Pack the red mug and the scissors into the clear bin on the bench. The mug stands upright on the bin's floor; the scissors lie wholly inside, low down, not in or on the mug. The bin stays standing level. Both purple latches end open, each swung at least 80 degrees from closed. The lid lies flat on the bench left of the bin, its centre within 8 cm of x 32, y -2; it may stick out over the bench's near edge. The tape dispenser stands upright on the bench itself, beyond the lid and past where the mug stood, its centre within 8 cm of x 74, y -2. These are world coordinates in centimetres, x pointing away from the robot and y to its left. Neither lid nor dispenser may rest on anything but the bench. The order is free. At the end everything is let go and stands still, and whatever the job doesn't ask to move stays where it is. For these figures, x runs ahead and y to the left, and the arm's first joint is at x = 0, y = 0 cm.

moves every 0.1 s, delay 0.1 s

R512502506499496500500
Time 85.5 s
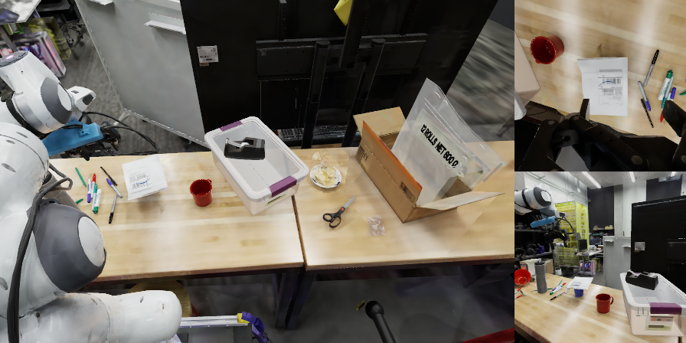C548 R384657403513598515406517469089e424586283

R524505511499492500500
R545509521497485500500
R562512530497480501500
R574515536496476501500
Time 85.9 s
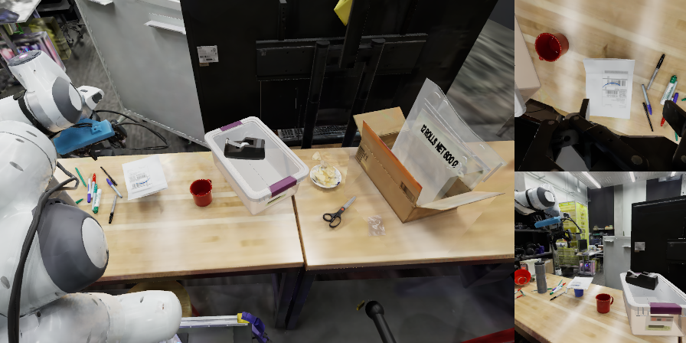C548 R392659406512598514410517461089e425586284

R578517539496474501500
R578518540496473502500
R576517541496472502500
R575514543496472503500
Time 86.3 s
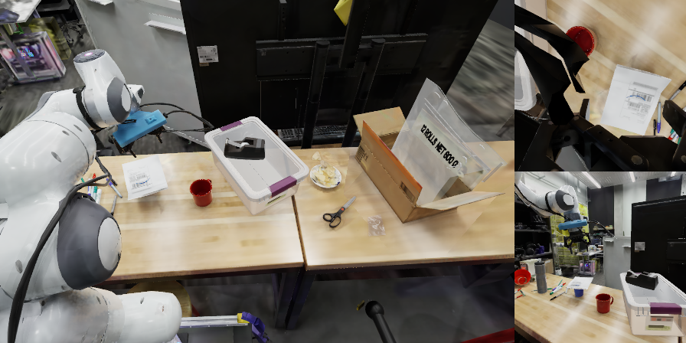C548 R417664416509599512422515439089e428586290

R574513546496472502500
R575512548496472502500
R575513550496471502500
R576513551495471502500
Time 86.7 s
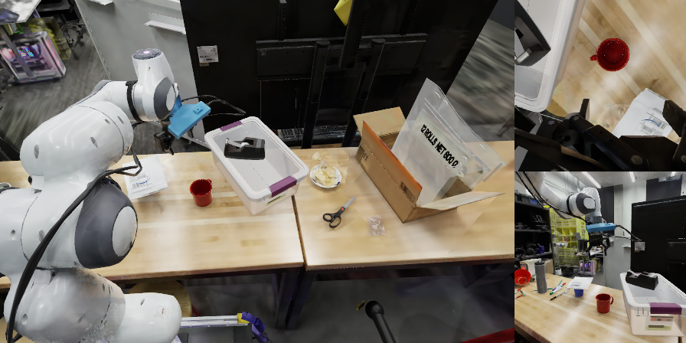C548 R441669426505599509442511419089e431587301

R577513551495471502500
R578513550494472502500
R578513549494472502500
R573511547494473502500
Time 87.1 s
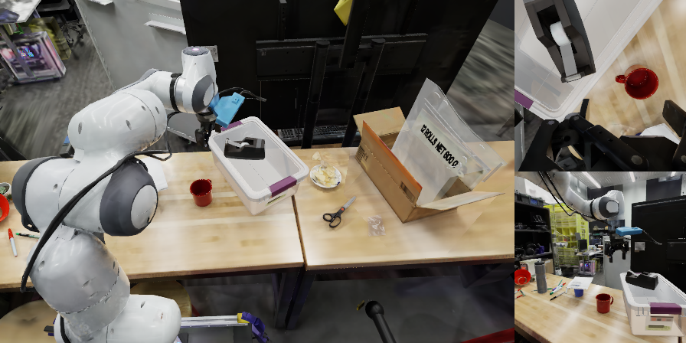C548 R466674438503600506467507406089e434592318

R568510545494475502500
R555508540495479502500
R545505535496482502500
R526501526498488502500
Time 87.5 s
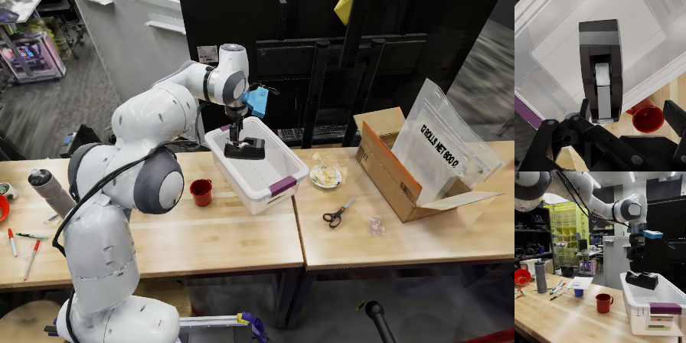C548 R487678447502600501489501401089e441602335

R512497518499493502500
R502494512499496502500
R497493507500497503500
R497493505500498503500
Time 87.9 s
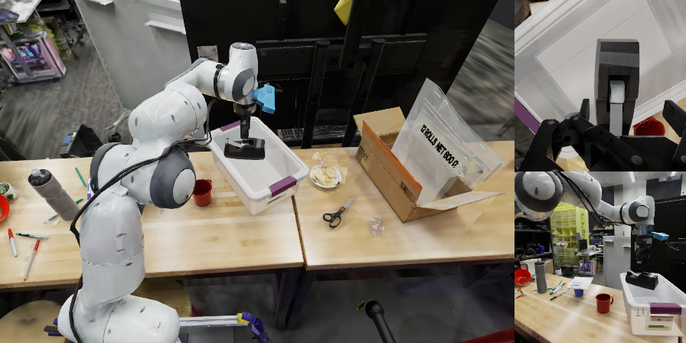C548 R492680452502600499496500400089e444608342

R497494503500498503500
R499496503
R500498502
hold
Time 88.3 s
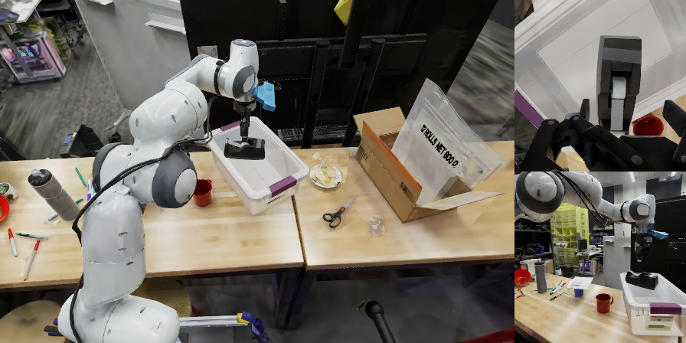C548 R492678453500600500498500400089e444609343

hold
hold
hold
hold
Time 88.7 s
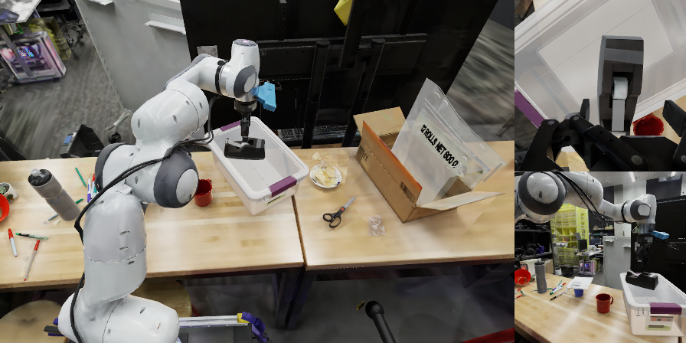C548 R492679453499600499498499400089e445610344

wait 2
R499511499
R499522498
R499540498
R500553499
R500557500
R500556499
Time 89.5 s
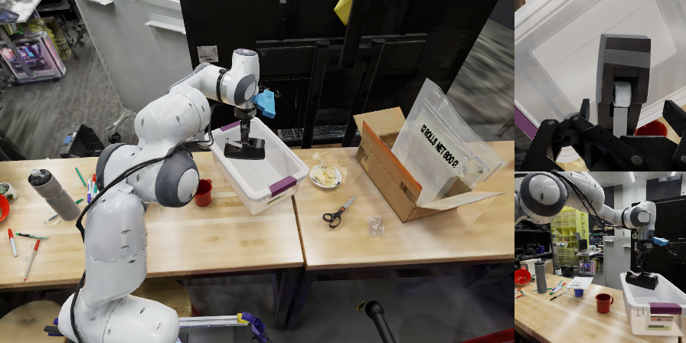C548 R491688453499600498498498400089e445611345

R500543499
R500531499
R499517499503501499500
R499507500503501499500
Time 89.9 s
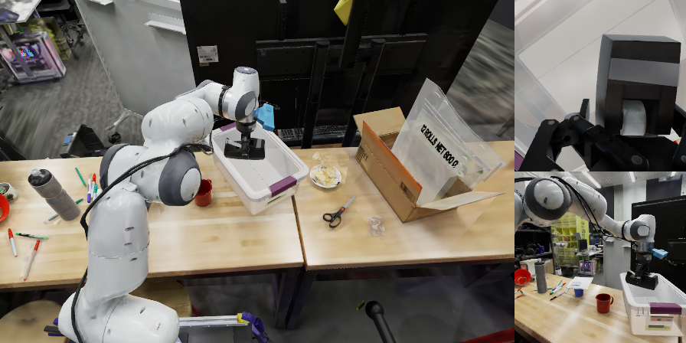C548 R492701453499600497498497400089e445613346

R499503500503500499460
R499501500503500499460
R499501500503500499460
R499502499502500499460
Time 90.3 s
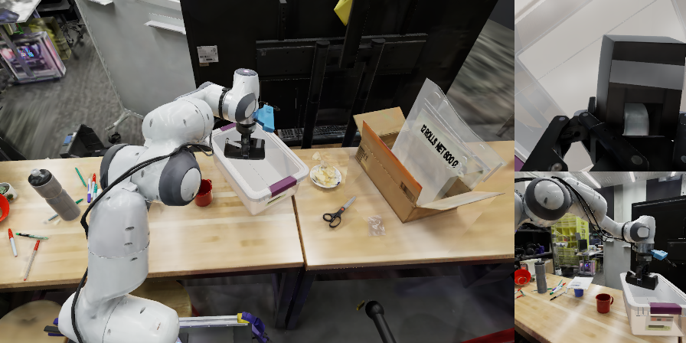C548 R492702453499600498498498400073e445612346

R499502499502500499460
R499502499502500499460
R499502499501500499460
R499502499
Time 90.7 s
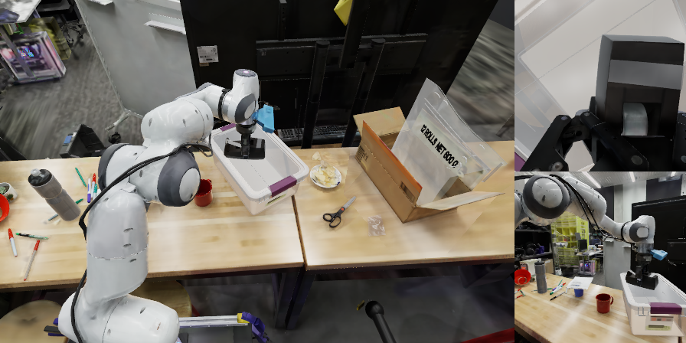C548 R492702453500600500498500400072e445611346

R499502499
R499503499
R498502499
R498494499
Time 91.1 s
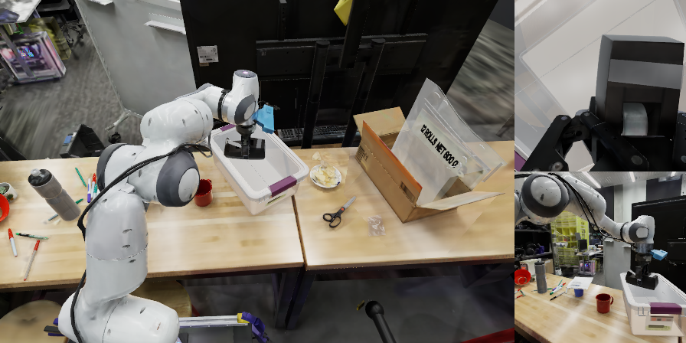C548 R492702453500600500498500400072e445611345

R498485499
R499468499
R499452499
R500443499
R503438499
R505448498
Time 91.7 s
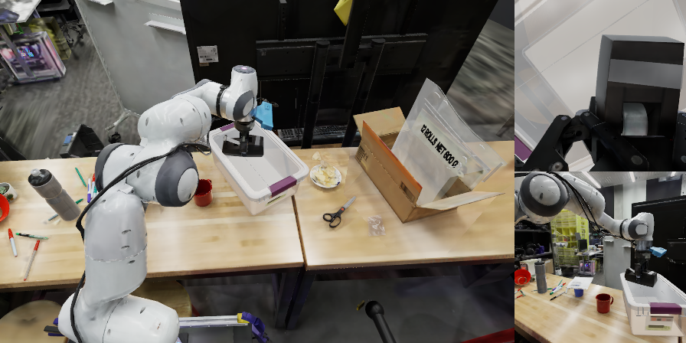C548 R490697453499600500499500400072e444610344

R506462498
R507473497
R507478497
R507479497
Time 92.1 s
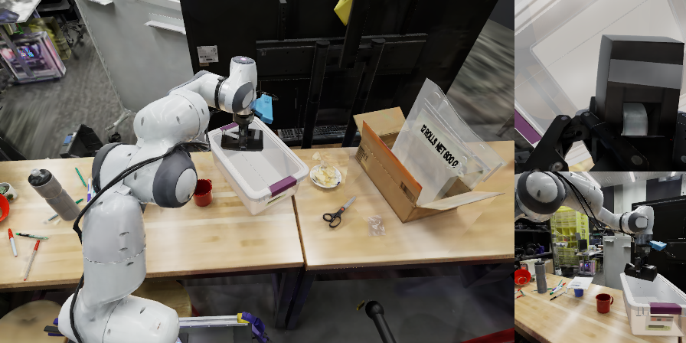C548 R489691453499600501499501400072e444609343

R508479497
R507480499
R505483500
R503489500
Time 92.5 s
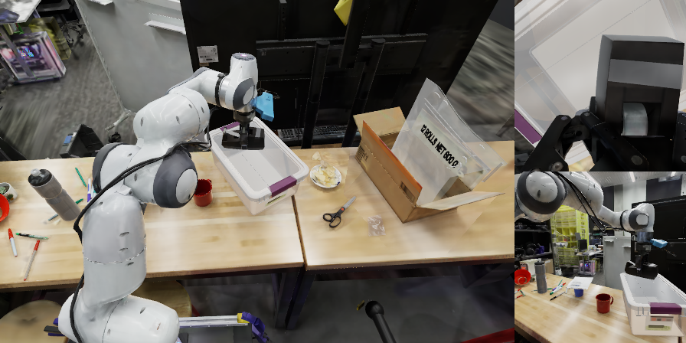C548 R491687453500600500498500400072e444609343

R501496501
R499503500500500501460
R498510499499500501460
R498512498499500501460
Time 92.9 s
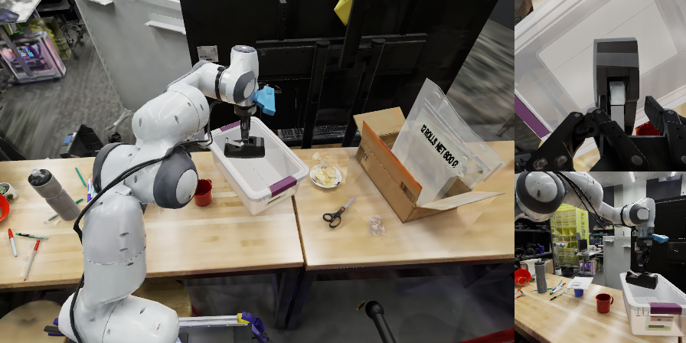C548 R492683453501600500498501400049e445609343

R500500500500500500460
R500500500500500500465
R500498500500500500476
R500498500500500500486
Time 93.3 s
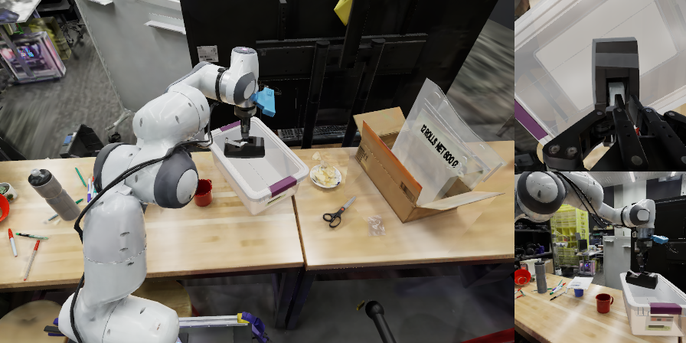C548 R492684453500600500498500400009e445609343

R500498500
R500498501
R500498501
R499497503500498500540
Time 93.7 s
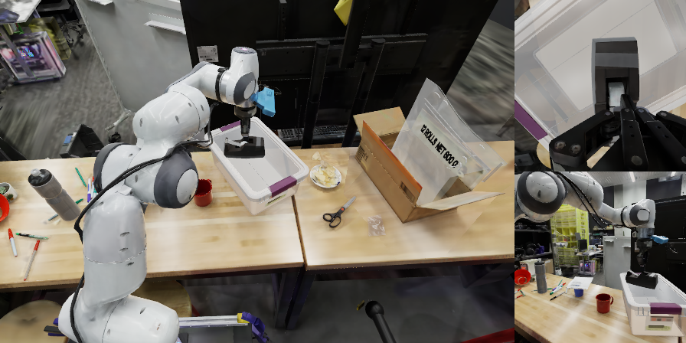C548 R492684453500600500498500400000e445609343

R498496504500497500540
R498496506501495500540
R498497507501494500540
R499499506500494500540
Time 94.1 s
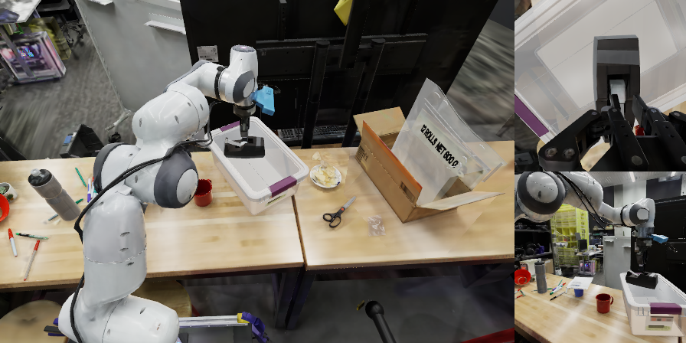C548 R491683453500600500498500400023e445609343

R501500504500495500540
R502501504500496500540
R503502503500497500536
R503503503500497500526
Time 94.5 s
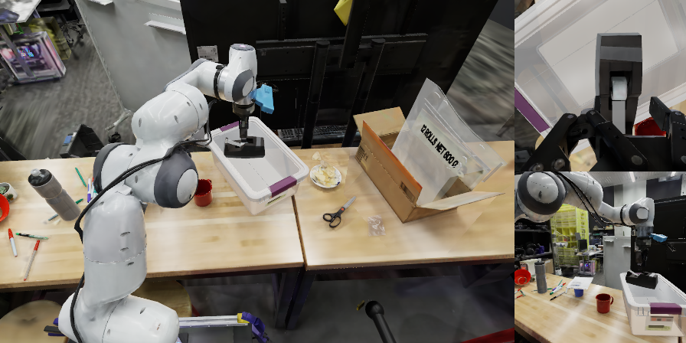C548 R490682454500600500501500400068e445609343

R503503503500497500516
R503502503500498500506
R502501502
hold
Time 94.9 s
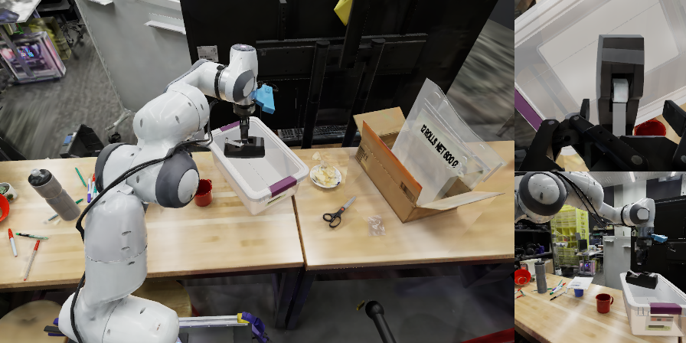C548 R491683454500600500503500400089e445610344

hold
hold
hold
hold
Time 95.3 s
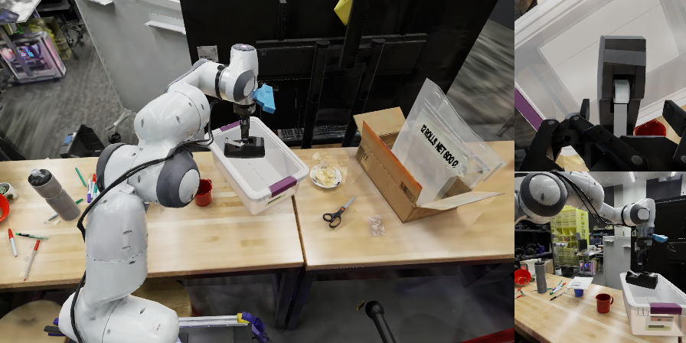C548 R491683455500600500503500400089e445610344

hold
R499509500
R499519499500499500500
R500533499
R500545500
R501547501
R501544501
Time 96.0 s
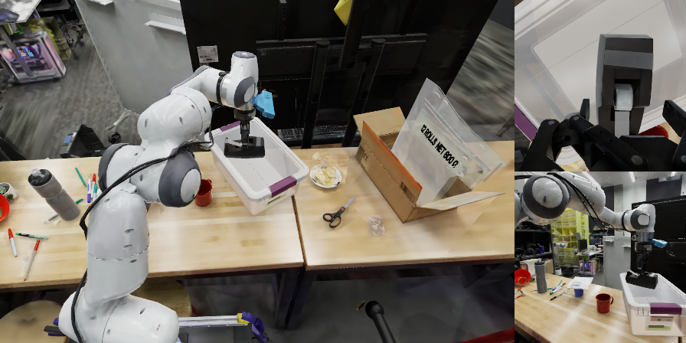C548 R491691455499600498504498400089e446612345

R500534500
R500524500
R500513500
R500506500
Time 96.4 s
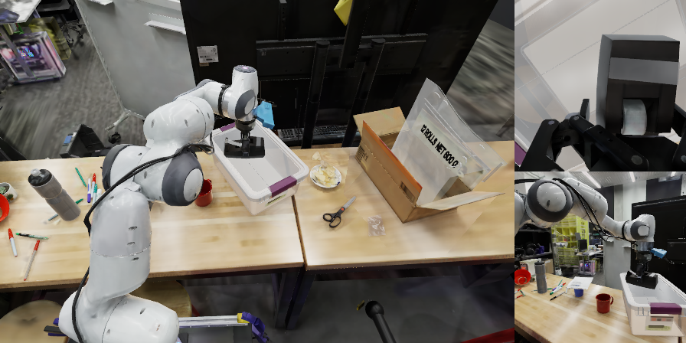C548 R491701455499600498504498400089e446613347

R500503500503500499460
R500502500503500499460
R500502499503500500460
R499501498502500500460
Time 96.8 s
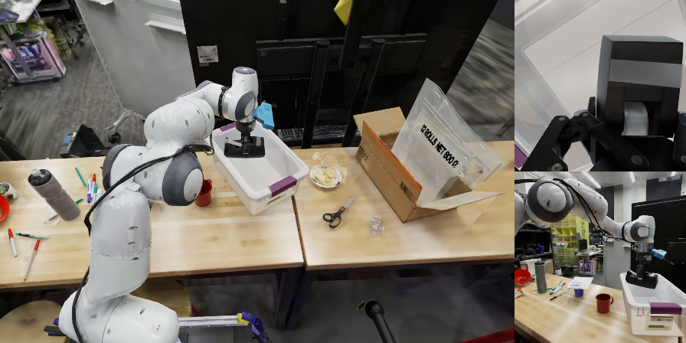C548 R491702455500600498504498400073e446613347

R499501499502500500460
R499501499501500500460
R499501499501500500460
hold
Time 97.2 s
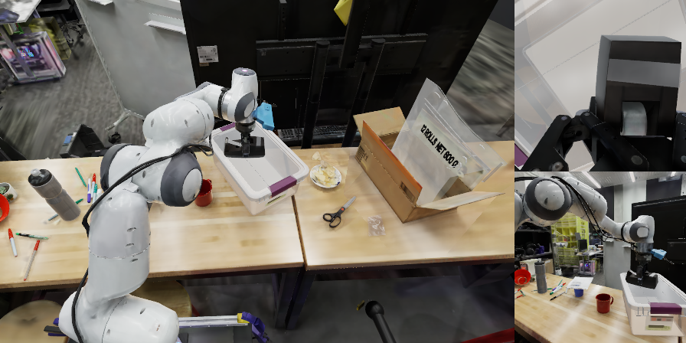C548 R491702455500600500504500400072e446612346

hold
R499501499
R499501499
R499493499
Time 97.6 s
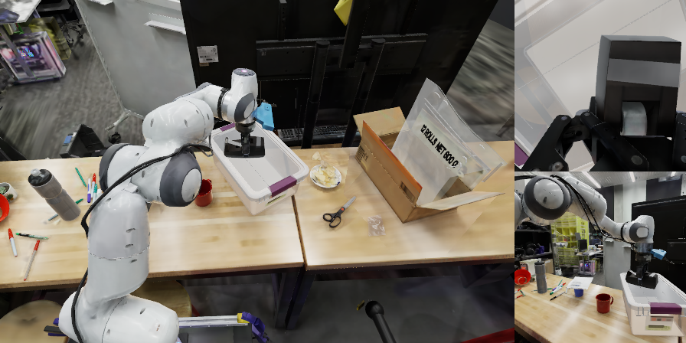C548 R491702455500600501504501400072e446612345

R499484499
R499468499
R499451499
R499443499
R500439500
R501450500
R502464500
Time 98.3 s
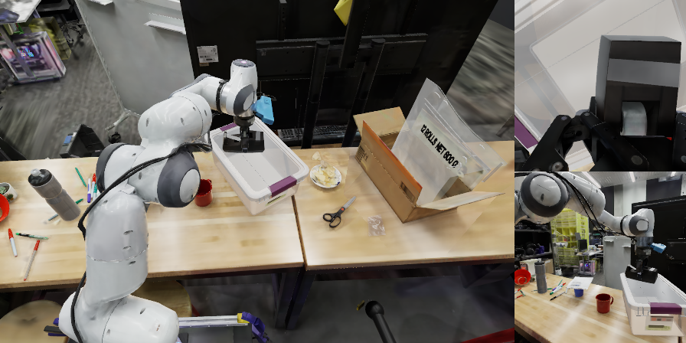C548 R490693455500600501504501400072e445610344

R502475500
R503481501
R503481501
R503482502
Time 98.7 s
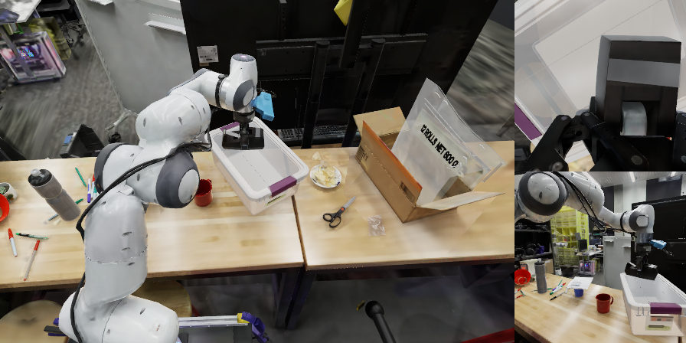C548 R490689454499600501505501400072e445609343

R503485503
R502491503
R501497503
R500501502
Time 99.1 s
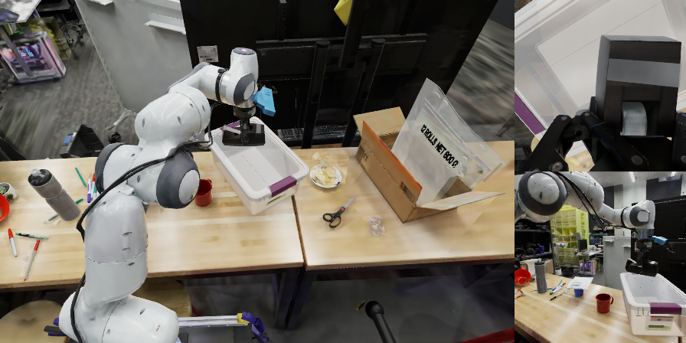C548 R491684454500600501505501400072e445609343

R500503502
R500503501
R500502501
hold
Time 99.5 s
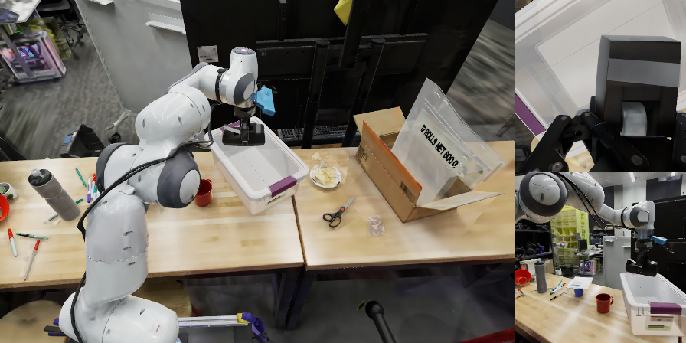C548 R491685455500600500504500400072e446610344

hold
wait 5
R487500503500507500490
R475500506500514500490
R452500512500526500490
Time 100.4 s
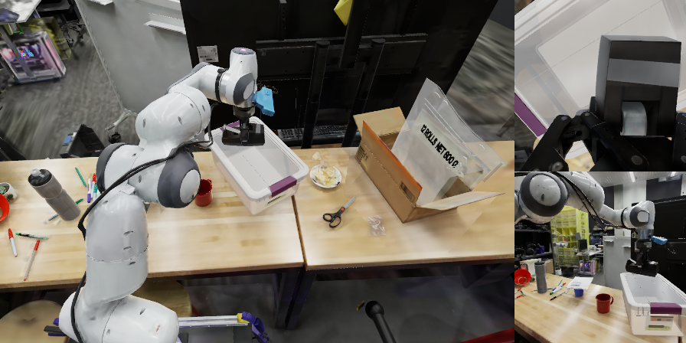C548 R490685455500600500500500400072e445610344

R433500516500535500490
R420500518500542500490
R416500518500545500490
R418500517500547500490
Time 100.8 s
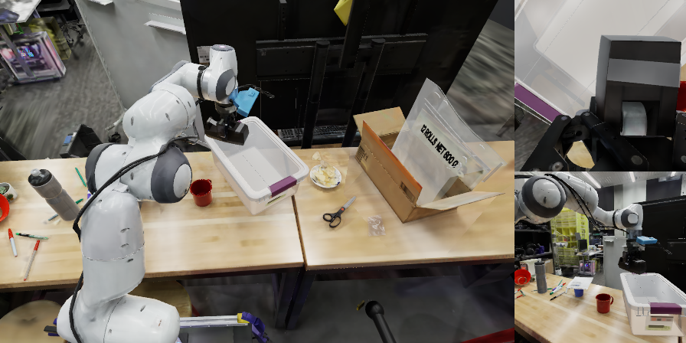C548 R471685461500600500466499406072e439610345

R421501517501547500490
R423502518501545499490
R424502521501542499490
R428506523501532499490
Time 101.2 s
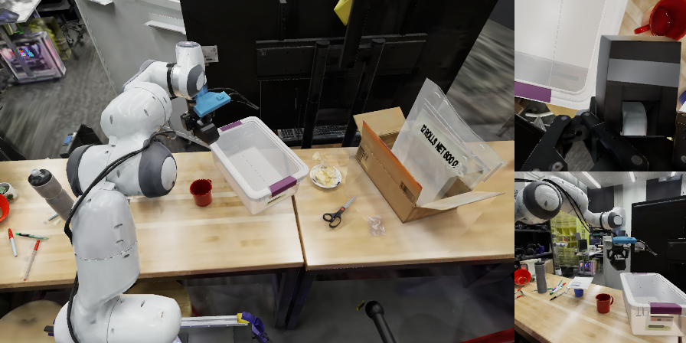C548 R444685465499600499427499432072e431611347

R432509523501522499490
R451531519501513499490
R467550515500507499490
R486569511500504499490
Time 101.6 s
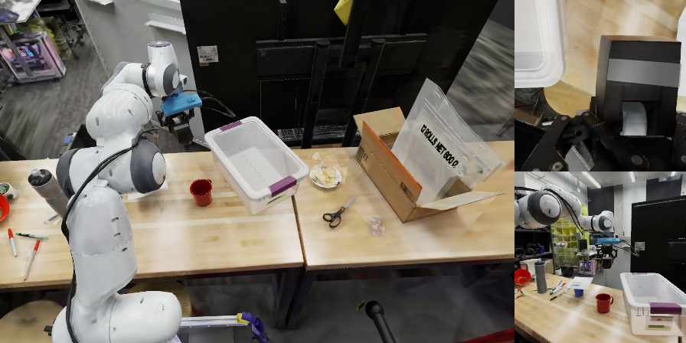C548 R423689470500600499413499450072e424614350

R497580509
R502585505
R501584501
R500579499
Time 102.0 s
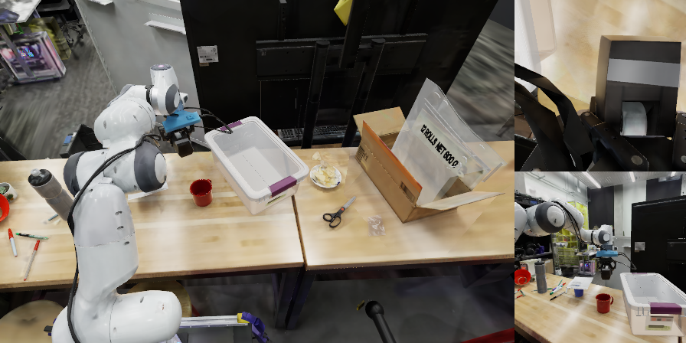C548 R421712473501600498412500452072e422622356

R499573498
R499558498
R499545499
R499530499
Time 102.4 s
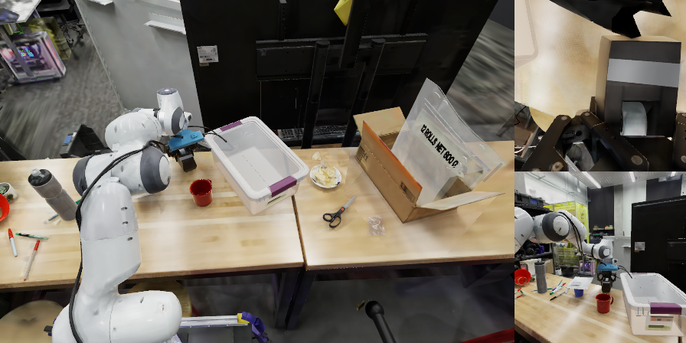C548 R421734473502600498412501452072e422629360

R499520499
R499510499
R499505499
R499502499502500502517
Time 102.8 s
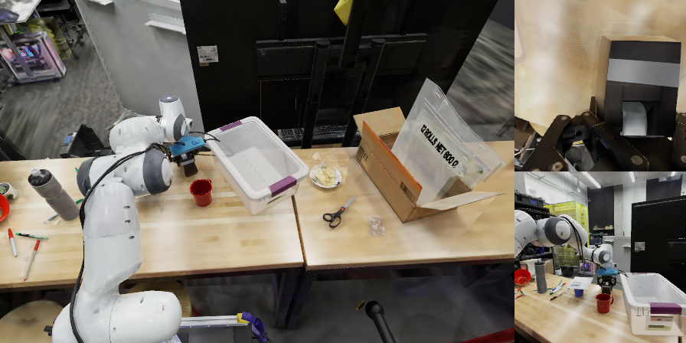C548 R421740473502600498412501452072e422632362

R499502498502500502517
R499502498502500502517
R499503496501500502510
R499506494
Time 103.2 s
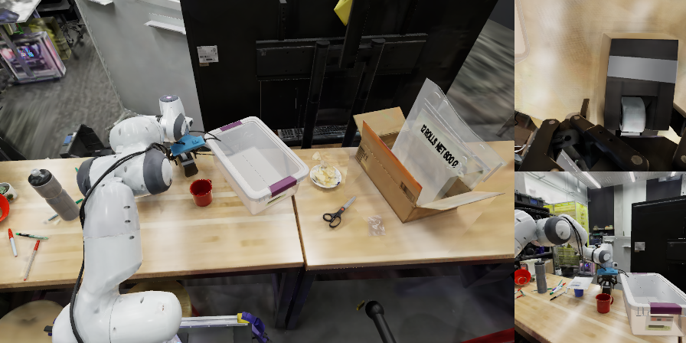C548 R421739474501600500412501452088e422631361

R499507492
R500506493
R500503495
R500500497
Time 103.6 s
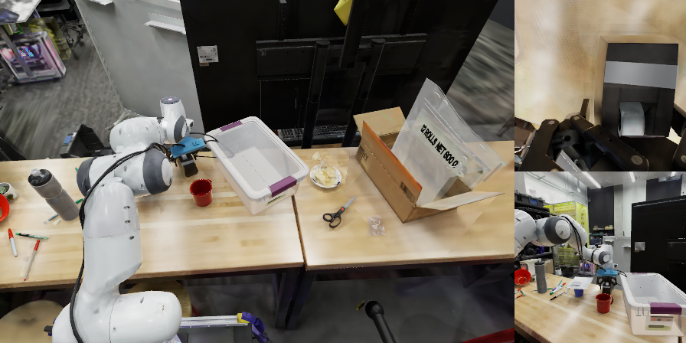C548 R421741473500600500412500453088e422631361

R500498499
R500498500
hold
hold
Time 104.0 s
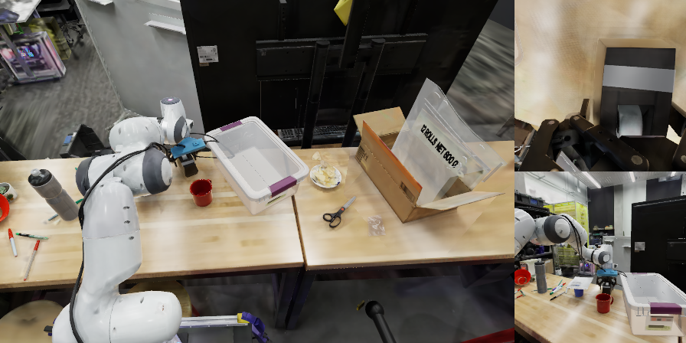C548 R421740472500600500412500452088e422630361

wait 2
R500490500
R500478500
R500455500
R500436498
R501421496500504499500
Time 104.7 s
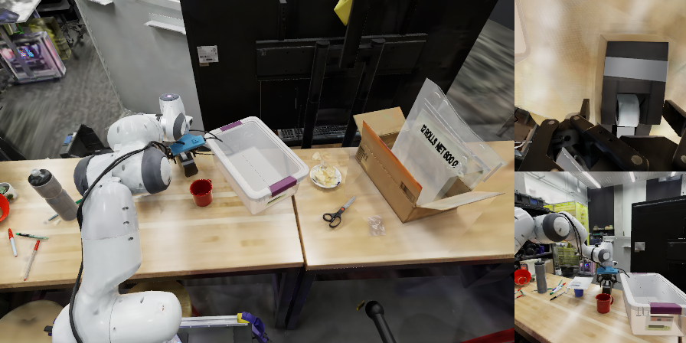C548 R421734474499600502412500452088e422627359

R502413495502508498500
R506413497508518497460
R509416497513527495460
R519432500516534494463
